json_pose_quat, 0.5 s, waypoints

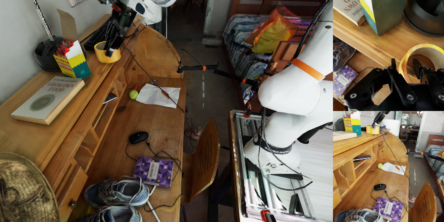R 664 -82 641, 46 35 -82, 61 -79 0, 38. Camera 327 443 925, 15 -68 -72, -98 -21 0
{"arm": {"position": [0.664, -0.082, 0.641], "rotation": [0.095, -0.903, -0.307, -0.286], "gripper": 0.038}}

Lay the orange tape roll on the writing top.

{"arm": {"position": [0.663, -0.082, 0.634], "rotation": [0.096, -0.904, -0.306, -0.283], "gripper": 0.037}}
